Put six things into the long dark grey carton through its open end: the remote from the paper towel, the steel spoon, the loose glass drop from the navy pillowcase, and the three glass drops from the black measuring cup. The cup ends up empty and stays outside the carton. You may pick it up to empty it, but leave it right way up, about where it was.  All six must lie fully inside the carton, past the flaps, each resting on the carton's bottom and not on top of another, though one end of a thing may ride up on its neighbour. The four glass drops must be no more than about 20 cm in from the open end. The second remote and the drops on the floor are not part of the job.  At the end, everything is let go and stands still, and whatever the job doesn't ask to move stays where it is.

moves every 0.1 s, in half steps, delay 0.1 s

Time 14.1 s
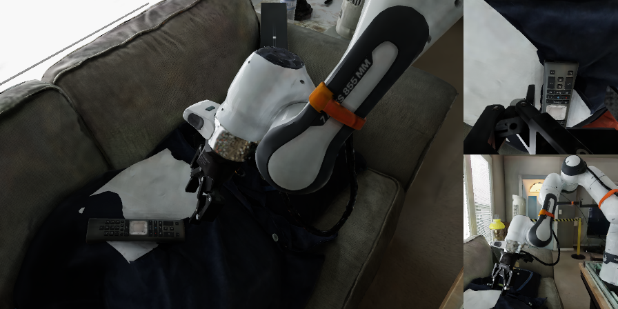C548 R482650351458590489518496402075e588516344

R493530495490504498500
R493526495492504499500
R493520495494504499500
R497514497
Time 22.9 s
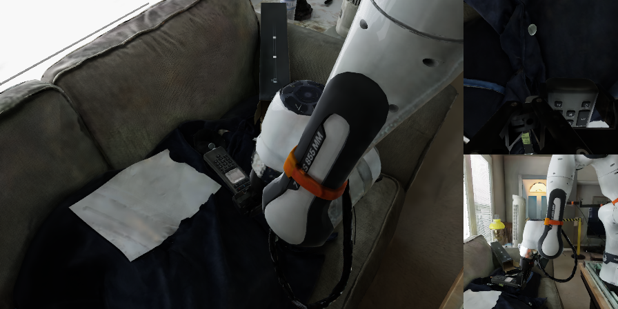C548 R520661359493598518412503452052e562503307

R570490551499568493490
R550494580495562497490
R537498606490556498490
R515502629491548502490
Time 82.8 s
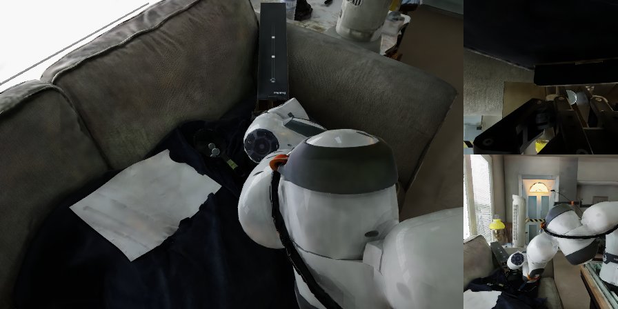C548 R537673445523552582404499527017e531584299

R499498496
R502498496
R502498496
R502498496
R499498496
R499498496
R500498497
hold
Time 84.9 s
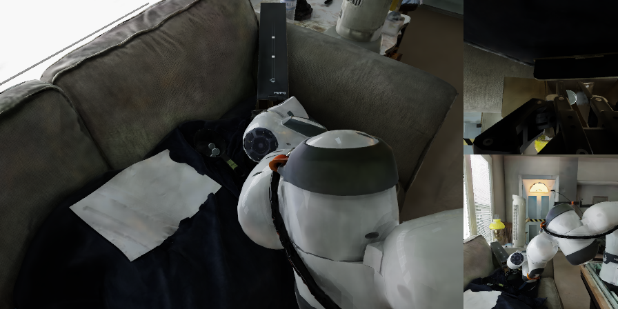C548 R537671446524551583404500528017e532584299

R499504540
R496506539
R495508538
R495508532
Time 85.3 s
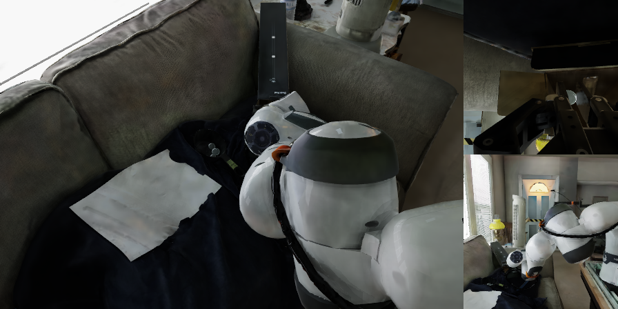C548 R538671450524551582404499528017e532584302

R495510525
R495510519
R494512515
R494512512
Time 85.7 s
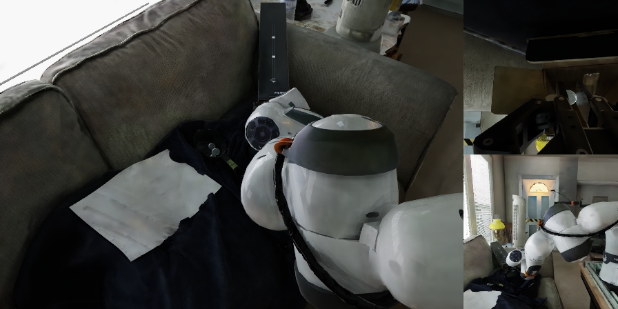C548 R538670451524551582404499528017e533583304

R493510511
R493510511
R495510509
R496508508
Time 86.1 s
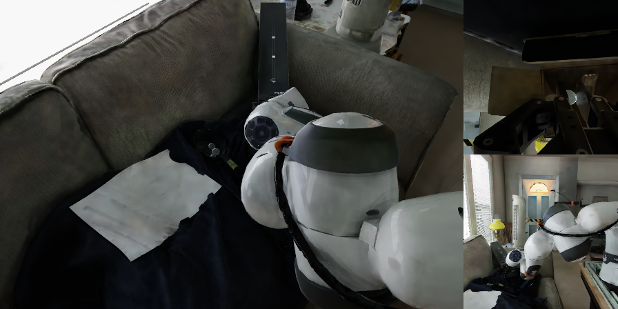C548 R538671452523552582404500528017e533583305

R498508504
R498506501
R497506500
R499506498
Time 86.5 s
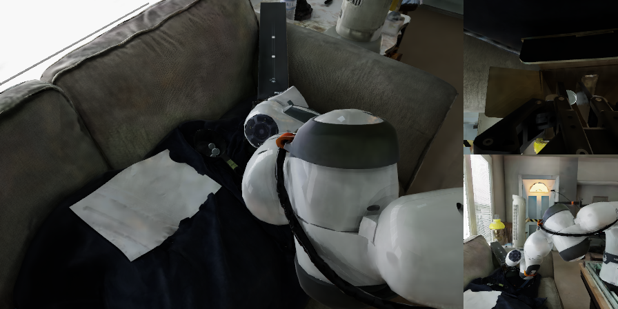C548 R538671453523552582404500527017e533583306

R499506498500498500514
R499504498500498500506
R499504498500498500506
R497504500
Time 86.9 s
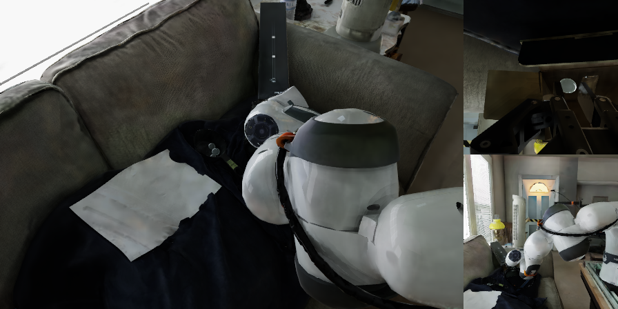C548 R538671453523552582404500527023e533584306

R497502497
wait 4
R498496494
R497494490
R496484473498500501500
R496474457
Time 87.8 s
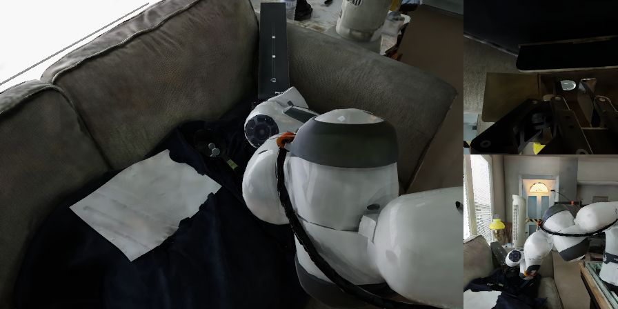C548 R538672453523552582404500527023e533583305

R494462430491500502500
R498448409485500504500
R502436392471496506500
R505428380460492504500
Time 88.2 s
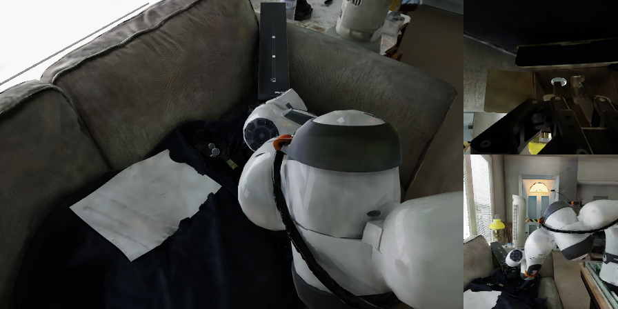C548 R534668445519555582403500523023e531575303

R500430376448480503500
R491434378440470502500
R476450385438458499500
R463460394439448495500
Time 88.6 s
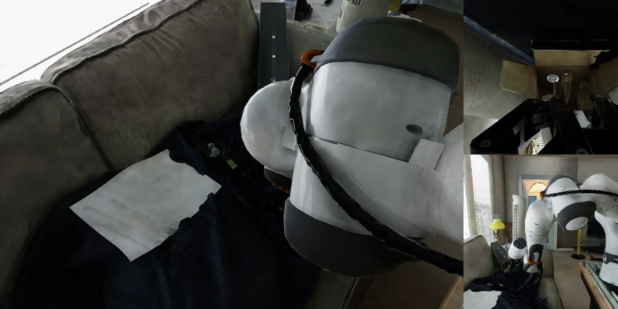C548 R532662432511571569401508508023e535549307

R451468398445440496500
R446476399451436496500
R448486398459432497500
R452494397466430499500
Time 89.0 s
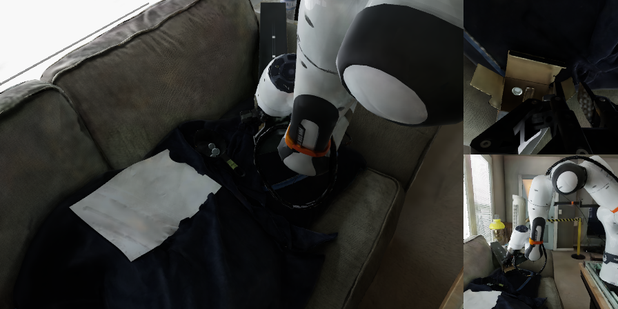C548 R521660422493585552404508474023e550527322

R457504393476428502505
R457512390484426505505
R461518392489430509505
R467524396493436511500
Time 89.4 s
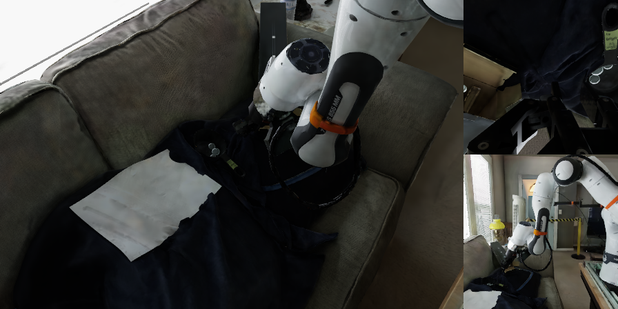C548 R512659411473588538421502439028e564520333

R479522414496452508500
R488522432497466505500
R498522447496480501500
R503524456494490499500
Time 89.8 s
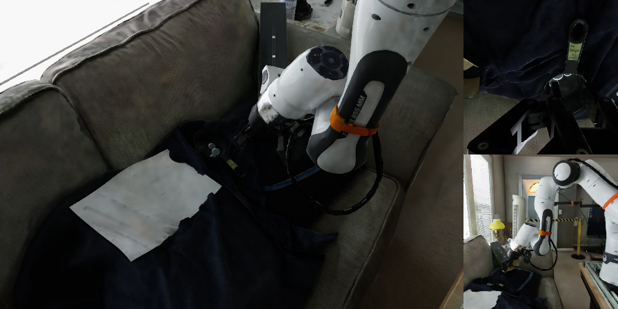C548 R507659403461587532436499423029e569520338

R508522465494496499500
R512522470494498499500
R514524470493498498500
R514524470495500497500
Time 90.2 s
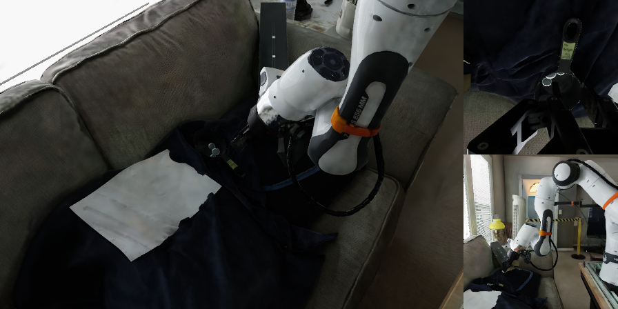C548 R507659403460586531437499422029e570520338

R514522473495500497500
R509514482
R504506489
R500498497
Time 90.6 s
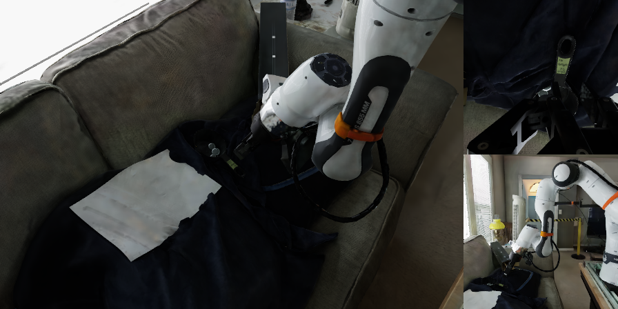C548 R509662399461588529437498422029e569521339

R497496500
R498496501
R498496501
R498496501
R500496503
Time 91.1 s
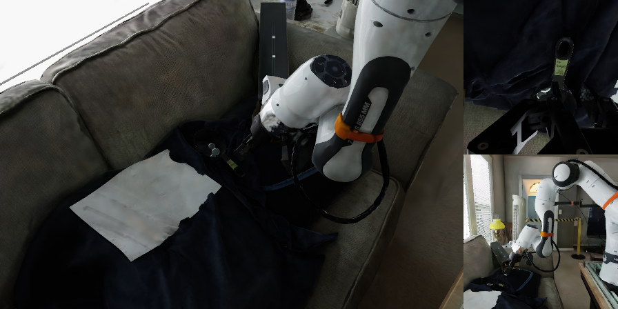C548 R508662399461588528438498422029e569521338

R501496504
R501496504
R501496504
R501496504
R503498503
hold
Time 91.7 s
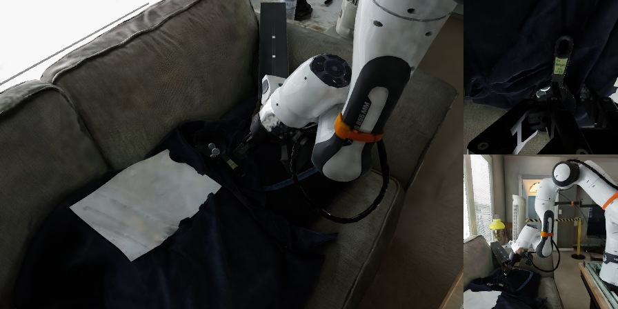C548 R508662399461587529438498422029e569521338

hold
hold
hold
hold
hold
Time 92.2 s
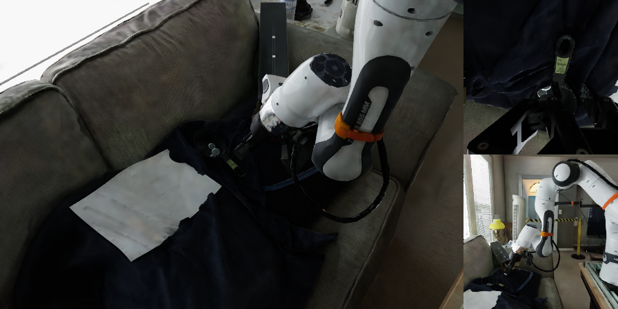C548 R508662399461587529438498422029e569521338

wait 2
R498508501
R495516504498502501500
R486536511
R478558518497502503500
R469580525497502505500
R460594530497502505500
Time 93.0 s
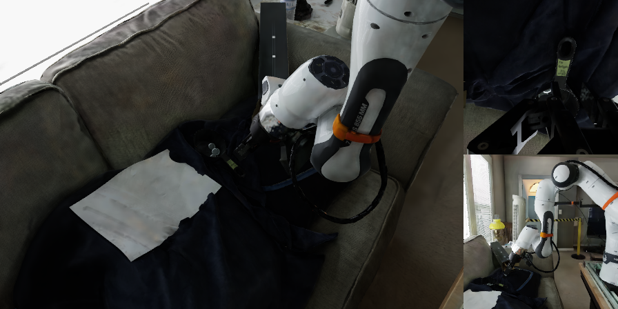C548 R508665400462588529437498423029e568524340

R457588530497502505500
R459578528498502507500
R468556524498502507500
R475540520499502506500
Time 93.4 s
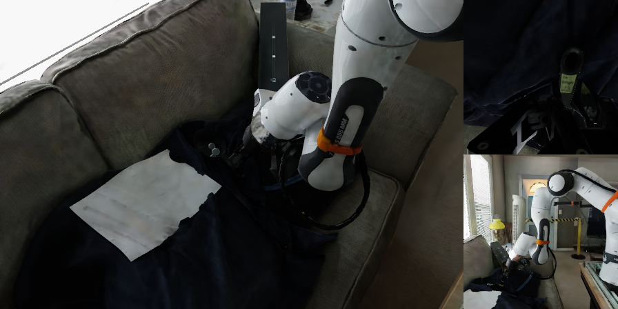C548 R505674402462588528436497423029e565532343

R481526515499500506500
R484518513e515524521
R486514509
R489512506
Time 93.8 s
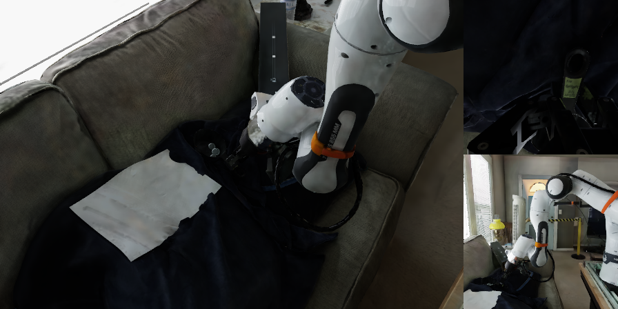C548 R503677404461587529435496424029e565535344

R494514505
R494514505
R495514504
R495510504
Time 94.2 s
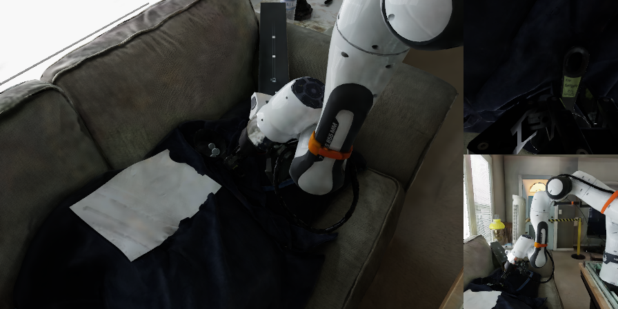C548 R502678404460587528436495424029e566536345

R497506503
R497502503
hold
hold
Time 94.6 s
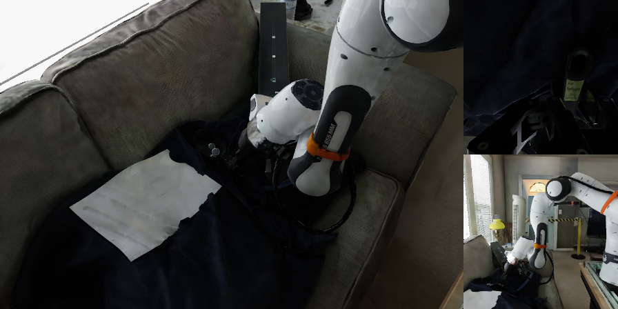C548 R502679404459587528436495423029e566538346

hold
hold
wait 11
R502498499500500500471
R502498499500500500471
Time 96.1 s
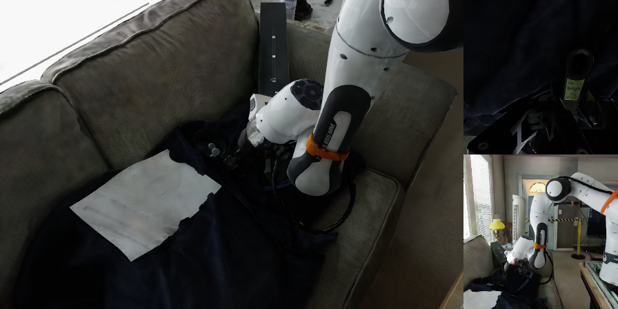C548 R502679404459587528436495423027e566538346

R502498499500500500473
R502498499500500500482
R502498499500500500482
R502498499500500500482
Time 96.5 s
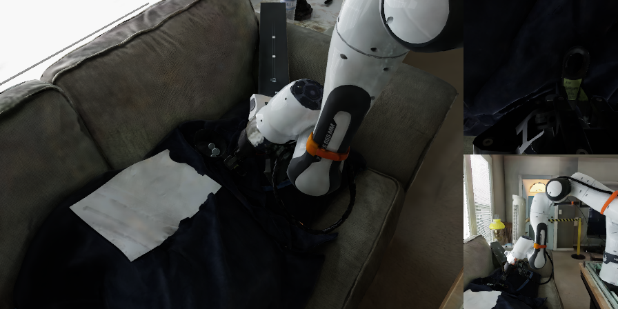C548 R502679404459587528436495423018e566538346

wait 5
R502492499
R500486500
R504470502502498499490
R507454502500496497490
R527438504501484486490
